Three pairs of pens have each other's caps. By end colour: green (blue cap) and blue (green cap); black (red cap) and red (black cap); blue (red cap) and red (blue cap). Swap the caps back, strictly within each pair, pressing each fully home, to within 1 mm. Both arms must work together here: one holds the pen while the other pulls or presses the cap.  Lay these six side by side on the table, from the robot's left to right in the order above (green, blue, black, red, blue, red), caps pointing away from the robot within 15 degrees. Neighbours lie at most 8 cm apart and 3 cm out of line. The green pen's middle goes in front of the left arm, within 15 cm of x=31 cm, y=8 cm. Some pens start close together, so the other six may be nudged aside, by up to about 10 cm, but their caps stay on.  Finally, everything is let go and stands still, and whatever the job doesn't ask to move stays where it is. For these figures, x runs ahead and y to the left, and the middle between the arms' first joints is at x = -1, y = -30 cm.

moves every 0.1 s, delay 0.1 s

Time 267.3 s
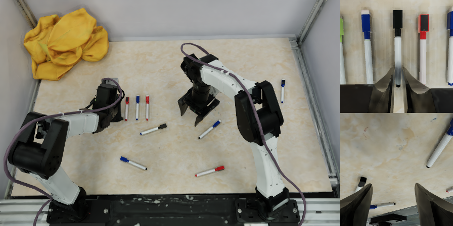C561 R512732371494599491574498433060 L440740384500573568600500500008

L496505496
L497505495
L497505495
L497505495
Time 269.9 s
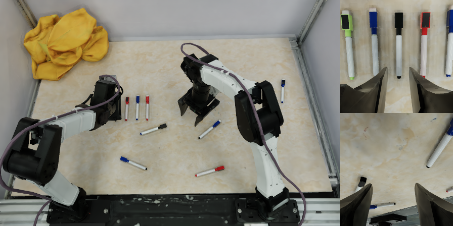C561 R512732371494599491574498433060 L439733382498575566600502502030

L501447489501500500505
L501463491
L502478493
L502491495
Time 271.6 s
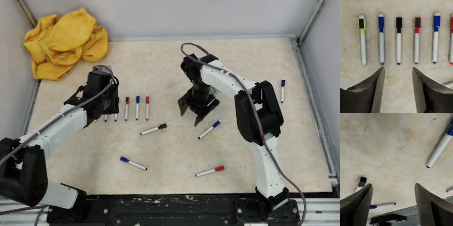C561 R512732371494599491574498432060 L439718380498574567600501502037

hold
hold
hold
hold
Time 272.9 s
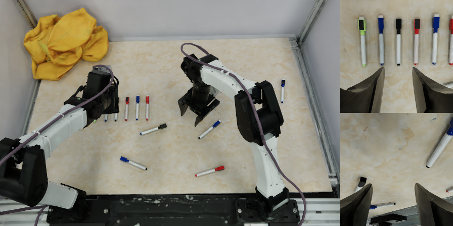C561 R512732371494599491574498432060 L439718380498573568600501502037

done
